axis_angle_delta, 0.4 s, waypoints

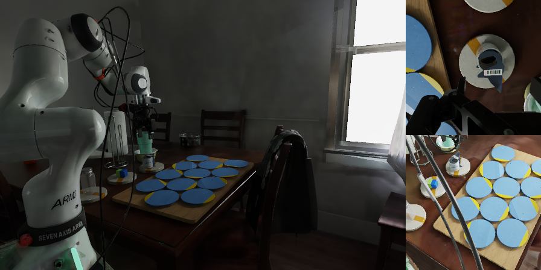R 521 440 173, -1 -1 -100, -10 100 -1, 80. Camera -123 -622 437, 69 69 -21, 70 -71 -4

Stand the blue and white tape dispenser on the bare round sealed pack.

position: 0.3 0.4 -0.2; rotation: -0.77 -0.09 0.64 0.3; gripper: 8.0
